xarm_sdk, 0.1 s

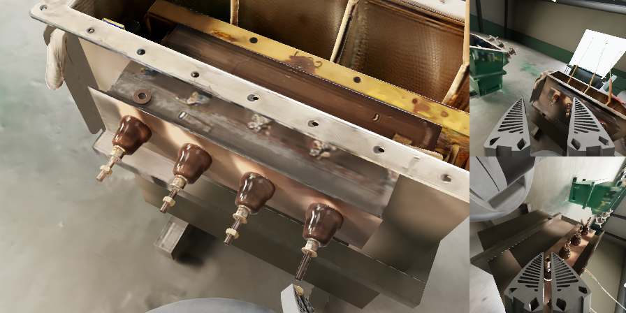R 394 -105 767, 78 29 -56, 26 65 71, 15. L 353 263 976, 93 0 -37, 13 -94 32, 119. Camera 246 -39 1433, 47 5 -88, 10 -100 0
right.set_servo_cartesian([394.2, -105.2, 766.9, 128.0, 25.5, 129.1])
right.set_gripper_position(107)
left.set_servo_cartesian([353.0, 262.5, 975.6, 139.5, -60.5, 44.7])
left.set_gripper_position(845)

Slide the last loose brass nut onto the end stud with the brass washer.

right.set_servo_cartesian([398.8, -102.8, 764.7, 128.0, 25.5, 129.1])
right.set_gripper_position(75)
